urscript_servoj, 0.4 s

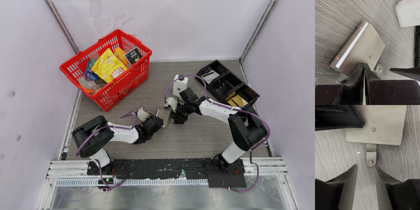R joints 33 93 54 -24 -28 -36, 253 -68 52, 8 61 -79, 97 -22 -8, 32. L joints -58 93 33 18 -36 -84, 257 21 38, 81 -20 -55, 31 -65 69, 0. Camera -171 10 952, 50 2 -86, -1 -100 -3
servoj([0.5713, 1.6250, 0.9343, -0.4137, -0.4897, -0.6288]) # right
rq_move(161) # right
servoj([-1.0177, 1.6278, 0.5699, 0.3147, -0.6298, -1.4686]) # left
rq_move(255) # left

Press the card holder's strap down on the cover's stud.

servoj([0.5641, 1.5843, 0.9786, -0.4146, -0.4906, -0.6424]) # right
rq_move(157) # right
servoj([-1.0203, 1.6332, 0.5891, 0.2705, -0.6581, -1.4846]) # left
